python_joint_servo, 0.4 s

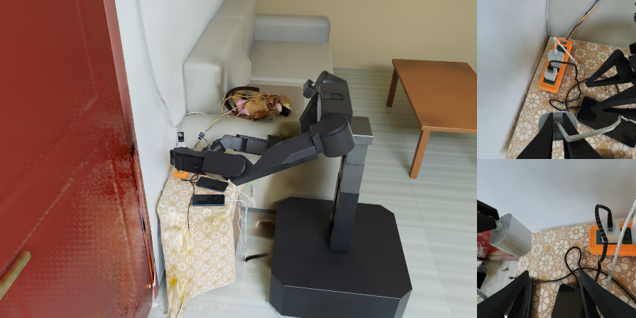R joints -22 -2 10 -81 -27 -6 46, 574 -72 117, 77 38 -51, 15 -89 -43, 55. L joints 66 -7 -53 30 40 -58 -29, 624 -8 175, 20 -74 -64, -97 -25 -1, 9. Camera 162 1500 1239, 11 -82 -56, -99 -14 0
right.servo_j([-0.391, -0.035, 0.177, -1.418, -0.469, -0.113, 0.806])
right.gripper.move(0.055)
left.servo_j([1.153, -0.126, -0.929, 0.519, 0.703, -1.016, -0.506])
left.gripper.move(0.009)

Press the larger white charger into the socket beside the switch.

right.servo_j([-0.357, -0.102, 0.232, -1.468, -0.137, -0.043, 0.694])
right.gripper.move(0.054)
left.gripper.move(0.000)
